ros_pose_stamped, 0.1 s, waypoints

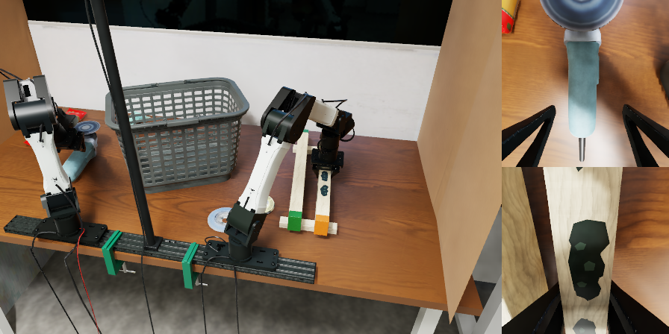R 386 -457 48, 18 1 -98, 0 -100 -1, 38. L 300 402 105, 46 3 -88, 10 -99 2, 85. Camera -777 -413 853, 81 14 -56, 18 -98 1
right_pose: {position: {x: 0.3861, y: -0.4567, z: 0.0484}, orientation: {x: -0.996, y: -0.002, z: -0.092, w: 0.007}}
right_gripper: {position: 0.0385}
left_pose: {position: {x: 0.3004, y: 0.4017, z: 0.1045}, orientation: {x: -0.969, y: -0.051, z: -0.240, w: 0.003}}
left_gripper: {position: 0.0850}

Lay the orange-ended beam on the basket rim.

right_pose: {position: {x: 0.3907, y: -0.4577, z: 0.1048}, orientation: {x: -0.995, y: -0.002, z: -0.098, w: 0.001}}
right_gripper: {position: 0.0000}
left_pose: {position: {x: 0.3006, y: 0.4016, z: 0.1055}, orientation: {x: -0.968, y: -0.054, z: -0.244, w: 0.008}}
left_gripper: {position: 0.0855}
